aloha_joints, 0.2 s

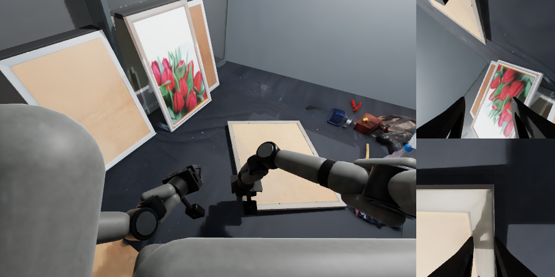R joints -30 20 -57 -70 -82 -43 -55, 445 -78 38, 4 -8 -100, -2 100 -8, 21. L joints -24 60 -79 -112 -97 35 -14, 442 105 193, 83 -36 -43, 3 80 -60, 47. Torso joints 15. Base. Camera 64 60 734, 69 0 -72, 0 -100 0
[-0.420, 1.050, -1.386, -1.954, -1.689, 0.611, -0.243, 0.52, -0.519, 0.352, -0.998, -1.219, -1.435, -0.743, -0.966, 0.23, 0.015, 0.000, 0.000, 0.000]

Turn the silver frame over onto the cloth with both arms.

[-0.420, 1.050, -1.386, -1.954, -1.689, 0.611, -0.243, 0.53, -0.507, 0.329, -0.996, -1.219, -1.405, -0.709, -1.015, 0.00, 0.015, 0.000, 0.000, -0.001]
